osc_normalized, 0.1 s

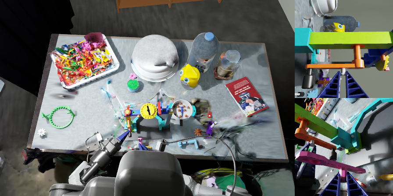R 300 13 125, 74 51 -43, 8 -71 -70, 12. L 358 84 157, 81 -58 1, 0 2 100, 11. Camera 39 -12 1326, 40 0 -91, 5 -100 2

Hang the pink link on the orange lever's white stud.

[0.000, 0.000, 0.000, 0.000, 0.000, 0.000, 1.00, 0.028, 0.008, 0.007, 0.000, 0.000, 0.000, 1.00]
